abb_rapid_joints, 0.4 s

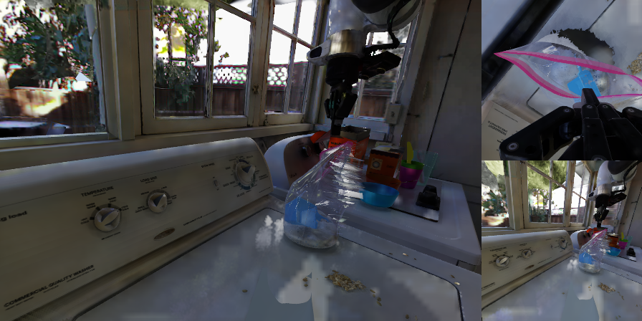R joints 8 33 4 -66 4 94 -46, 682 149 251, -12 9 -99, -82 55 14, 0. Camera 347 679 313, 78 -57 -26, -57 -82 7
MoveAbsJ [7.7,33.1,3.7,-66.2,3.8,94.5,-46.0], vmax, fine, tool0;
g_MoveTo 0.0;

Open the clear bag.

MoveAbsJ [7.7,33.2,3.7,-74.1,3.9,103.0,-46.2], vmax, fine, tool0;
